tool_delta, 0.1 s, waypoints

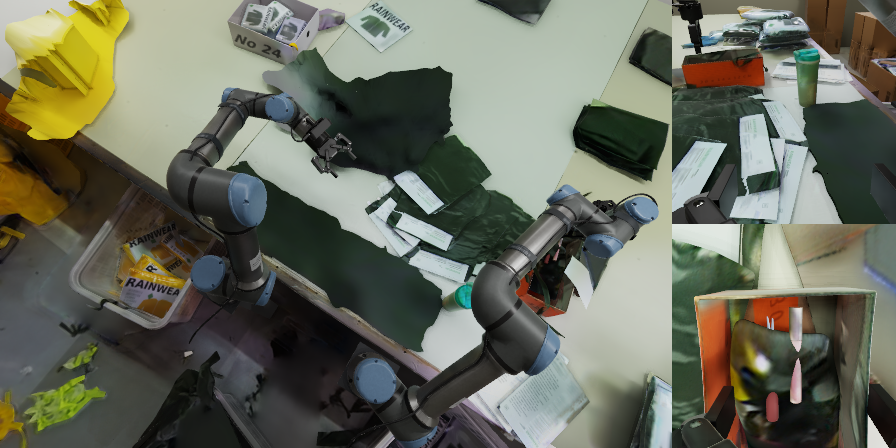R 823 1188 350, 0 100 -1, 90 0 -44, 88. L 37 1069 581, 71 31 -63, -66 0 -75, 88. Camera 1334, 0 94 33, 100 0 0

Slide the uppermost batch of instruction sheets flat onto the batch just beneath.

R500500494500501500501 L501500500500501500499
